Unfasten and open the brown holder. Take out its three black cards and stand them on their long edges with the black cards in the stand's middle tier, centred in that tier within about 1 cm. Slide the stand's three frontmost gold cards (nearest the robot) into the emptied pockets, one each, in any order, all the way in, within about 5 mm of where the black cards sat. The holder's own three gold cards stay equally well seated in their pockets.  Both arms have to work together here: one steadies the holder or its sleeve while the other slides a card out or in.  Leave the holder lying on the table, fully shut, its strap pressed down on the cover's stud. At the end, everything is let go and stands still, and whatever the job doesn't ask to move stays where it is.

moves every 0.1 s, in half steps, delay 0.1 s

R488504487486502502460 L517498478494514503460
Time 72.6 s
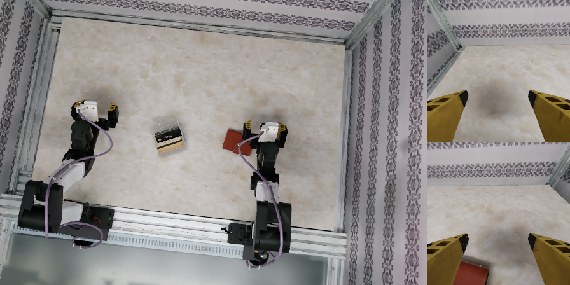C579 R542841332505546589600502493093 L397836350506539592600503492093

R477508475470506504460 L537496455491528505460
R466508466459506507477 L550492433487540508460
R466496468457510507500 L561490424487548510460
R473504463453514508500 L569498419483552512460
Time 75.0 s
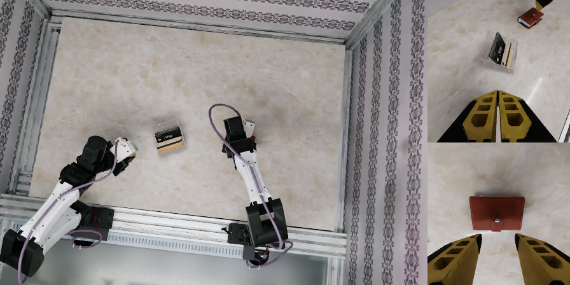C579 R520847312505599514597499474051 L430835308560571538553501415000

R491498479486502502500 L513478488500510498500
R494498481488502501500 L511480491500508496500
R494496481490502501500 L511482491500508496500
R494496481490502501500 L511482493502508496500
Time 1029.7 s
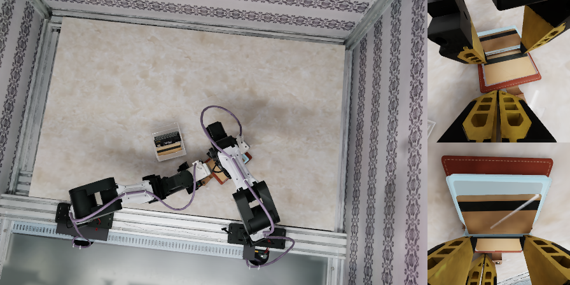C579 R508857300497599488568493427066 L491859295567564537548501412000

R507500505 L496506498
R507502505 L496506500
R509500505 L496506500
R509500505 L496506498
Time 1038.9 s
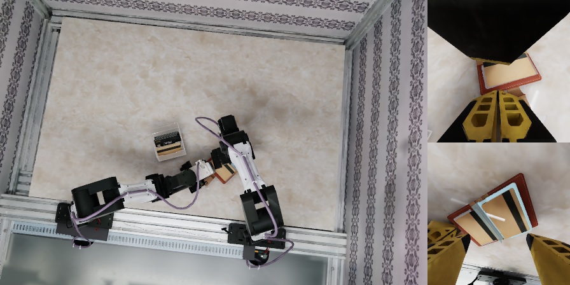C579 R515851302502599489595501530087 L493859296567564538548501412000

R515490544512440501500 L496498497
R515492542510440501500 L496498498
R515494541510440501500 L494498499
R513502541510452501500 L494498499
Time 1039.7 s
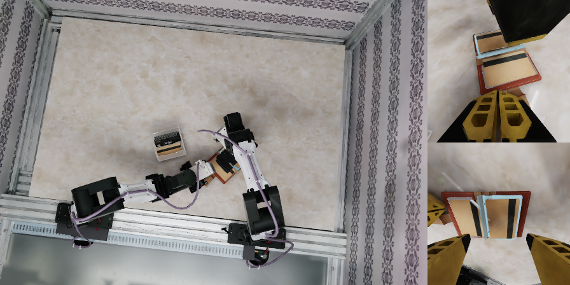C579 R519850305503600493572503569087 L493859296567564538548501412000

R506528534508496499500 L496498497
R508534529506498499500 L496498497
R509530527 L496498497
R509526525 L494498499
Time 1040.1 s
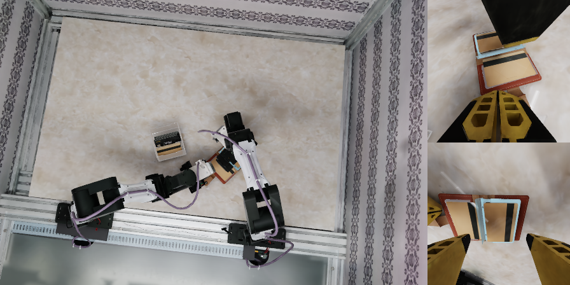C579 R519851306503600495570502571087 L493859296567564538548501412000

R507522523 L494498499
R507522523 L494498499
R507522521 L496498497
R506518517 L496498497
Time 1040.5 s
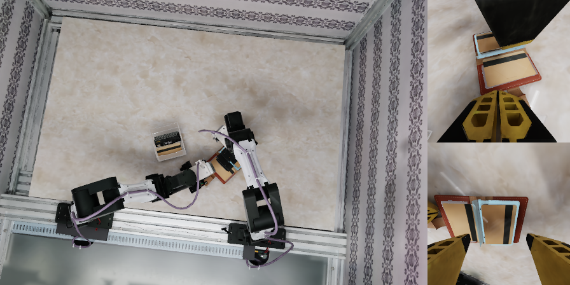C579 R519853307503600495570501571087 L493859296567564538548501412000

R506510513 L496498498
R503502508 L494498499
R502500504 L496498498
L496498497
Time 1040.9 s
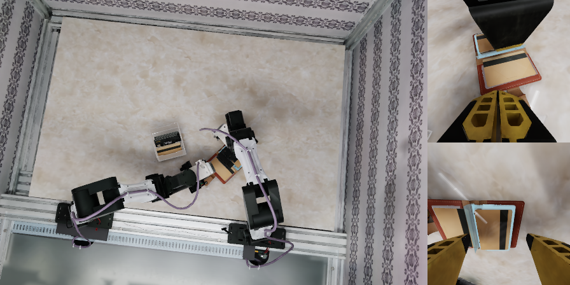C579 R519855309503600497570500571087 L493859296567564538548501412000

L496498497
L496498498
R500504500498500500495 L494498499
R502506500496500502495 L494498499
R502508502495500505500 L496498497
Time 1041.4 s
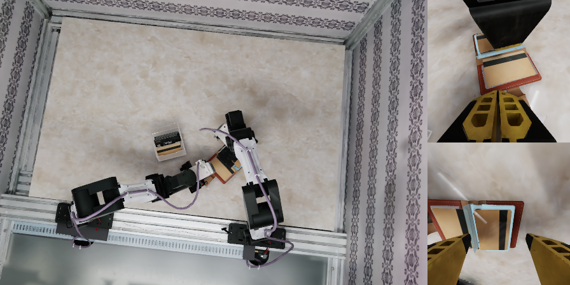C579 R520855309503600496570500571084 L493859296567564538548501412000

R502508504497500504500 L496498497
R498502504 L496498498
R493498505 L494498499
R493494507 L494498499
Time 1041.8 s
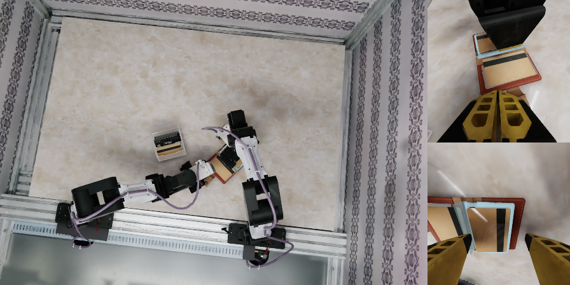C579 R521857309504600494570502571083 L493859296567564538548501412000

R493494507 L496498497
R493494507 L496498497
R493494505 L496498498
R493494505 L494498499
R493494505 L494498499
R493496505 L496498498
R493496507 L496498497
R495496505 L494498497
R496498502 L496498498
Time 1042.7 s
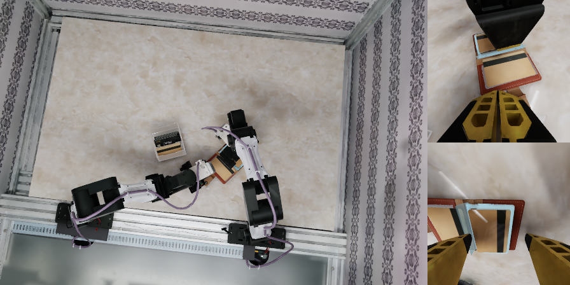C579 R521856309502600494570502571083 L493859296567564538548501412000

L494498499
L494498499
L496498497
R500504500 L496498498
R500506498 L496498497
R500510498 L494498499
R500512498 L496498498
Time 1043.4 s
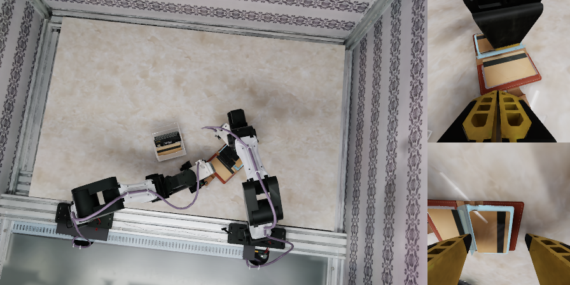C579 R520856310502600495570502571083 L493859296567564538548501412000

R500514496 L496498498
R499516494 L496498497
R501516492 L496498497
R501518492 L496498498
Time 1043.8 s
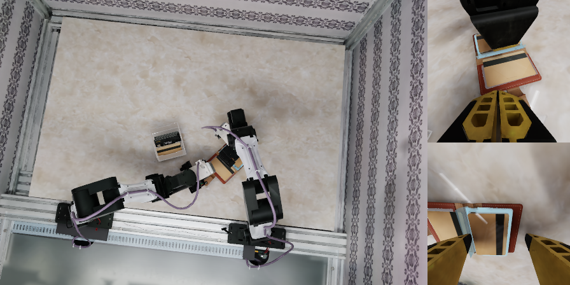C579 R520857310501600496570502571083 L493859296567564538548501412000

R501518492 L494498499
R503520492 L494498499
R503518490 L496498498
R503516490 L496498497
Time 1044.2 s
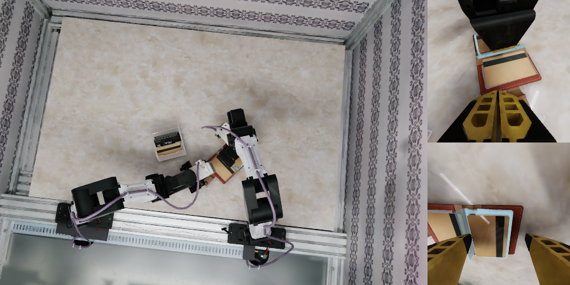C579 R520857310501600495570503571083 L493859296567564538548501412000

R503516490 L496498498
R505514487 L496498498
R505514487 L494498499
R505512489 L496498498
R500500500500500500500 L496498497
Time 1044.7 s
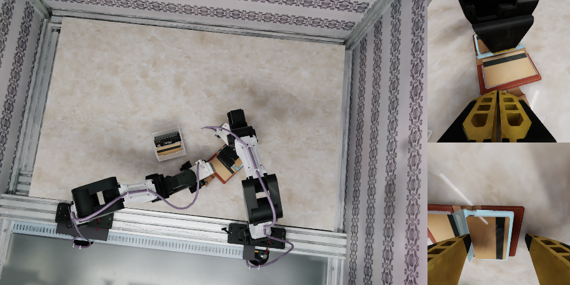C579 R520858310501600496570502571083 L493859296567564538548501412000

L496498498
R500498500 L496498497
L494498499
R500500498498500500495 L494498499
R500500498494500501495 L496498498
R500502496492502501500 L496498498
R502502498492502499500 L494498499
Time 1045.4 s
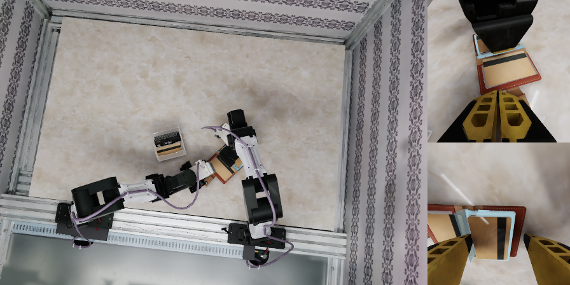C579 R519858310500600495570503571079 L493859296567564538548501412000

R502500498492502499500 L496498497
R502500498494502501500 L496498497
L496498498
L494498499
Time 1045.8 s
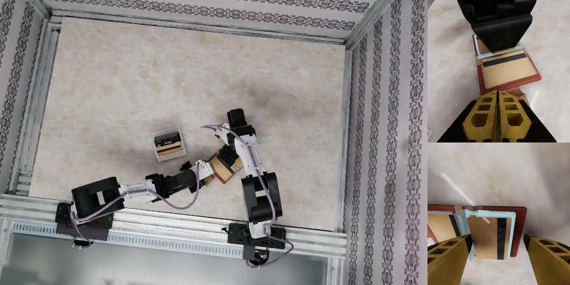C579 R519859310500600494570504571079 L493859296567564538548501412000

L494498499
L496498497
L496498497
L496498498
R500500498494500501495 L494498499
R498500498490500503495 L494498499
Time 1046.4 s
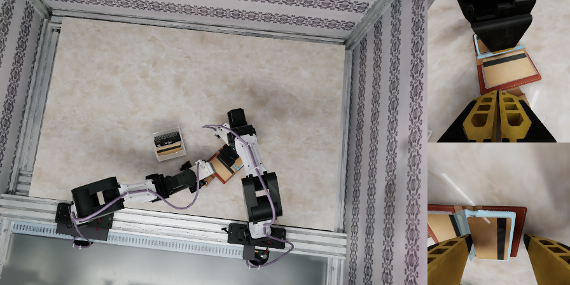C579 R519859310500600493570505571078 L493859296567564538548501412000

R500500498492500503500 L496498497
L496498497
L496498498
L494498499
